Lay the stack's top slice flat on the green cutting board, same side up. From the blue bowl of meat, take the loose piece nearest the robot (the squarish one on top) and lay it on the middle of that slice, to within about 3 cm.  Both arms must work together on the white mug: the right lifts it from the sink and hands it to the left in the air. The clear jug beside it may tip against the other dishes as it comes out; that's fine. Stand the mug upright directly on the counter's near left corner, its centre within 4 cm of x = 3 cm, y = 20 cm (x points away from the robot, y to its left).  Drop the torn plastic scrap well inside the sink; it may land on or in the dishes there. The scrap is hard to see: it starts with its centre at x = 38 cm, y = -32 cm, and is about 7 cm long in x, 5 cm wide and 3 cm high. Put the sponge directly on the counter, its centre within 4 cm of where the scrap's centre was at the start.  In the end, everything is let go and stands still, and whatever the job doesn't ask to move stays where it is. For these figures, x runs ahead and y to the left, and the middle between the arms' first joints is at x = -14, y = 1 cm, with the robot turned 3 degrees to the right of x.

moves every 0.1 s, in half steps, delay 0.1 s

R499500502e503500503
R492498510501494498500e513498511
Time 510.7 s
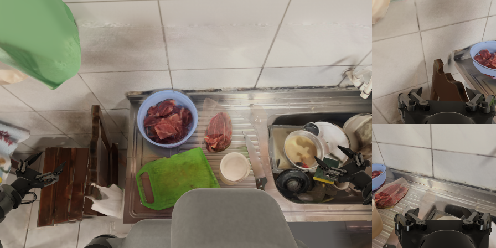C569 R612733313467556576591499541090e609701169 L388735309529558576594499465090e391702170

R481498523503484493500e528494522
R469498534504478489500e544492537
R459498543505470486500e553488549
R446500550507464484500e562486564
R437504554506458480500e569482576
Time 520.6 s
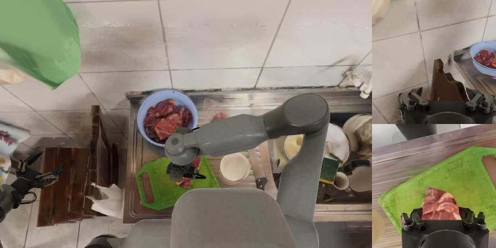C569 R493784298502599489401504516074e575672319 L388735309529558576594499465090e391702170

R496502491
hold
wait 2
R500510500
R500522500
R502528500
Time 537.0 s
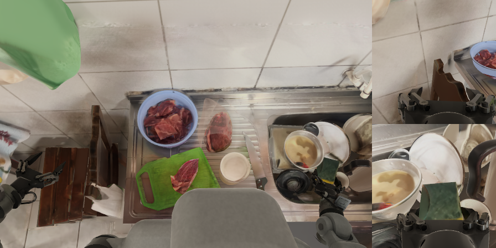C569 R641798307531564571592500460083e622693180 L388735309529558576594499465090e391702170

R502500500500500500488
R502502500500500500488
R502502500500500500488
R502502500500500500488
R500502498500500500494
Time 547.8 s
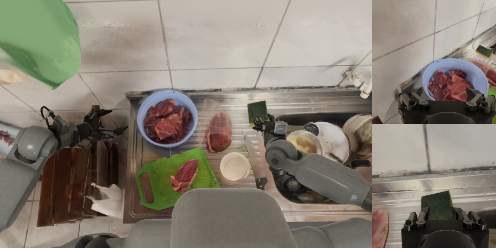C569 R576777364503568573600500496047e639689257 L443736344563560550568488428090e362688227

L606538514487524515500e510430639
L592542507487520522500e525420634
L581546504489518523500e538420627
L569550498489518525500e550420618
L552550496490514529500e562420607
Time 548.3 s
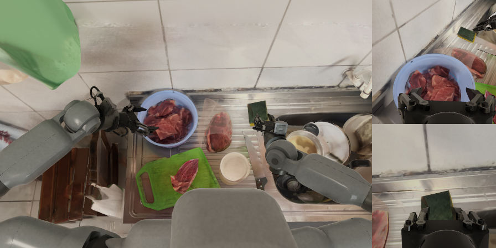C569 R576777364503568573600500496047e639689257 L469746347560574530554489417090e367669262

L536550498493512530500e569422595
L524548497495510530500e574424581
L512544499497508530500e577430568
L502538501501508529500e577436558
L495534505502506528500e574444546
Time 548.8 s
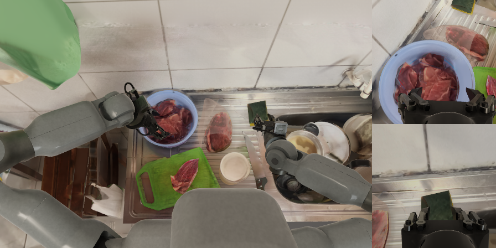C569 R576777364503568573600500496047e639689257 L478758345541589520548498412090e385650285

L491528506502504524500e570452537
L489520507501502522500e562460529
L486514509502502518500e550470521
L490510509503502512500e536478512
L491506506502500508500e520488508
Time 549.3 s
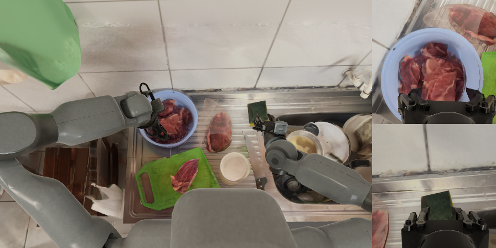C569 R576777364503568573600500496047e639689257 L476764347524595520544508410090e401639293

L497502503e509496502
hold
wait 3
L500510502
L501522504
L502532501e539486516
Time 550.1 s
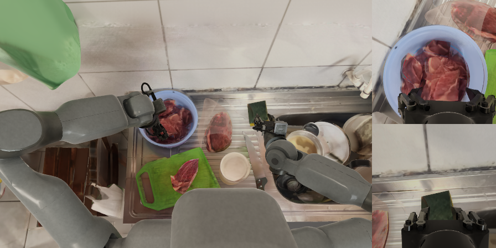C569 R576777364503568573600500496047e639689257 L475766348521595521544510411090e404638295

L500522500e548470511
L494518501
L497524505500498500500
L500532500e537494516
L500524498e544484512
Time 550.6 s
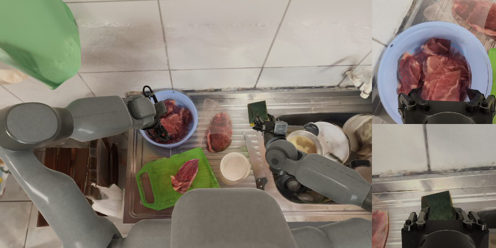C569 R576777364503568574600500496047e639689257 L476772348522595521544510411090e411637298

L494520501
L497524505
L500530502500498500500
L500522500e517506512
L501514498e516500509
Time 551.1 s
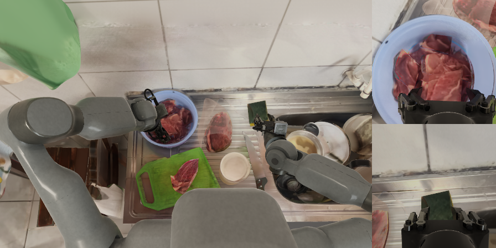C569 R576777364503568574600500496047e639689257 L476778349521595521545510411090e416637301

L498506500500500500494
L498502500500500500494
L500502498498500500488
L500502498498500500488
L500502500500500500488
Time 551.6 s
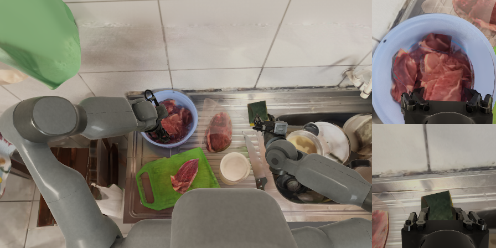C569 R576777364503568574600500496047e639689257 L476779349521595521545510411079e418637302

L500502498500500500488
L500502498500500500488
L500500498500500500488
L500500500500500500488
L498500500500500500488
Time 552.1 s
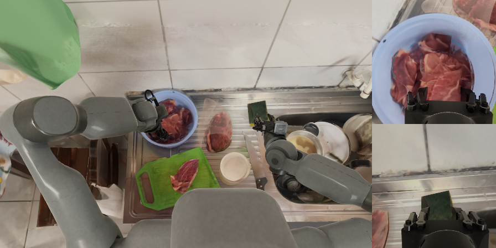C569 R576777364503568574600500496047e639689257 L476779348521595521545510411066e418637302

L498500500500500500488
L500500500500500500494
L500500500500500500494
L498488500500500500494
L498476500500500500504
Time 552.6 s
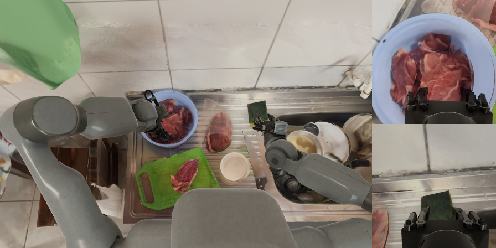C569 R576777364503568574600500496047e639689257 L476779348521596521545509411065e418637302

L500468502
L504468501
L506468501
L506466501
L504466499e512472481
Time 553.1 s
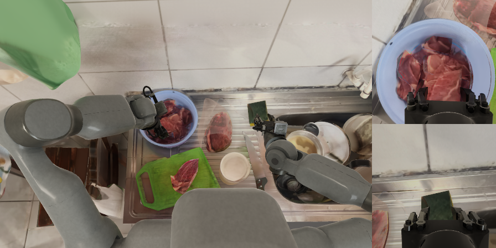C569 R576777364503568574600500496047e639689257 L475772349521596521545510411065e418632298

L504466501e514470482
L502468501
L502470500
L504476499
L504474499
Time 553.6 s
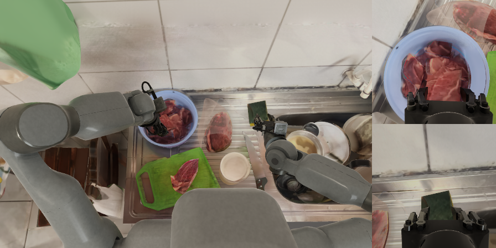C569 R576777364503568574600500496047e639689257 L476765349521596521545510411065e419627294

L504468499e512476481
L506466501e513472478
L502478501
L502490500
L501496498
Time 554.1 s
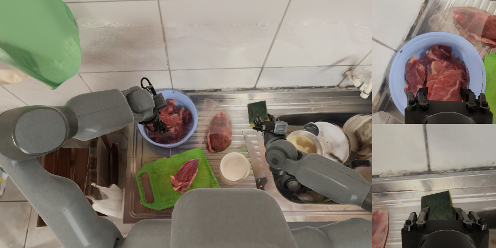C569 R576777364503568574600500496047e639689257 L476759349521595521545510411065e421623291

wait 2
L518504481500504498500e508496500
L556518432499512496500e525492502
L591534370498520492500e542486505
L601540316495524489500e554484504
L576538297492520492500e556484503
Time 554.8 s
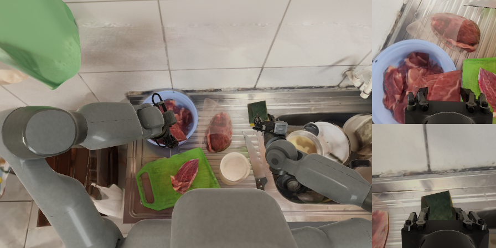C569 R576777364503568574600500496047e639689257 L489764332527594520538508408065e426621291

L544528317491516496500e549488501
L520516376493510497500e533492501
L506506447496504499500e512496499
L502500489
hold
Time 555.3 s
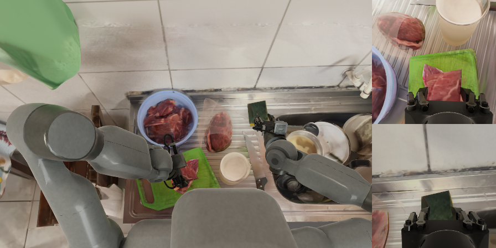C569 R576777364503568574600500496047e639689257 L497769302532594512530502405065e435619292

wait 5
L502510500
L502524500
L499528496e466546539
L497528497e450556540
L505528497
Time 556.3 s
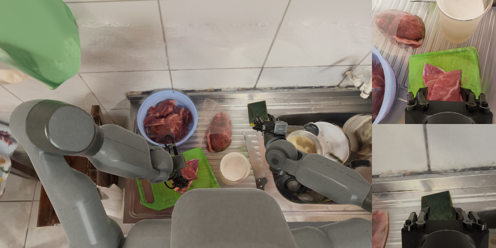C569 R576777364503568574600500496047e639689257 L497773302532594513529503404065e432624296

L503530497
L500530498e468554532
L497532497e456562533
L505530495
L503530497
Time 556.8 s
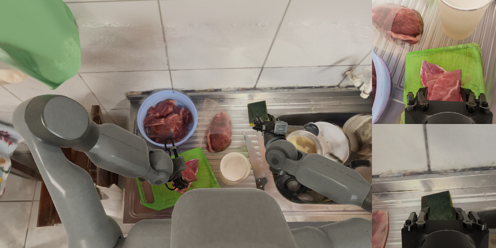C569 R576777364503568574600500496047e639689257 L497780302532594513530503404065e425636304

L500530498e481548523
L497526497e472548519
L503516495
L504510499
L500506500500500500525
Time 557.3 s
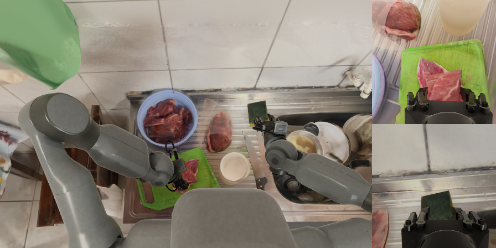C569 R576777364503568574600500496047e639689257 L497786302532594512530502405065e422644308

L500502500500500500525e486514503
L500502498500502500518e488512501
L501502498500500498505
hold
L497502497
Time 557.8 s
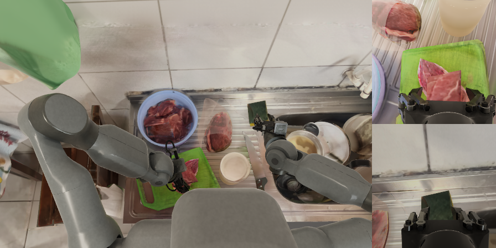C569 R576777364503568574600500496047e639689257 L498786302533594513529503404089e421646308

hold
L500488498
L500476498
L502468501
L502480501
L502480501e481496490
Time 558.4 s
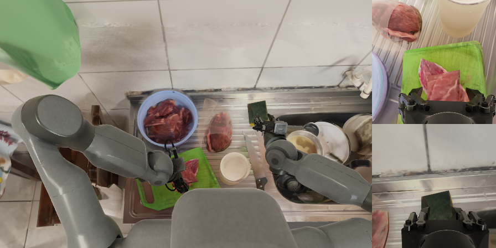C569 R576777364503568574600500496047e639689257 L497782302532594512530502404089e419643306

L502472500e478490485
L504466501
L504468501
L502468501
L502470500
